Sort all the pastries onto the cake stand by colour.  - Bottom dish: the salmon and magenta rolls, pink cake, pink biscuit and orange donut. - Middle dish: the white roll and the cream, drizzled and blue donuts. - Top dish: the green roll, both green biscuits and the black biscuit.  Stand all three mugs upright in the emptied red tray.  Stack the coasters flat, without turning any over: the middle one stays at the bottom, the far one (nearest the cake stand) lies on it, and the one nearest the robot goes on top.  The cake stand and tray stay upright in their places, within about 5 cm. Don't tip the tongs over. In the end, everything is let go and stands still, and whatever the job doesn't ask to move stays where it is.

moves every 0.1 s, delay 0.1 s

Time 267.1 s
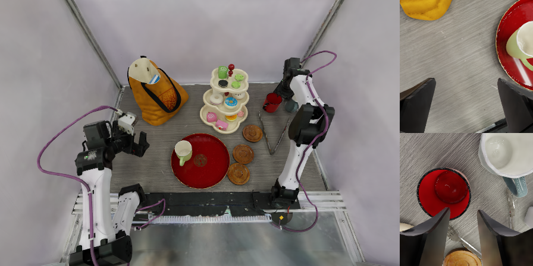C560 R607682409538582542573502432036 L432660335533561572591501458085

R507497496499503498500
R506498497499503499500
R505498498
R503498499
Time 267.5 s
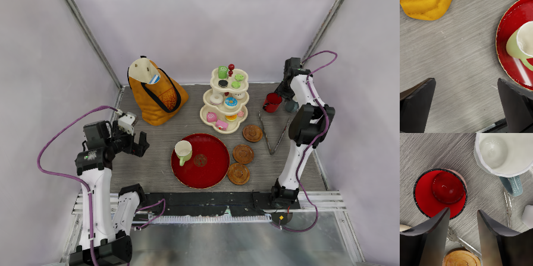C560 R609681408539582541572500430036 L432660335533561572591501458085

hold
R499502499
R499502500
R499502500
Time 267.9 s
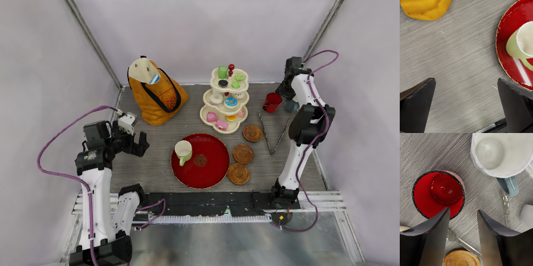C560 R609681408540582540571500429036 L432660335533561572591500458085

R499502500
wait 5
R500513502
R501522504
R502523503
R502525504
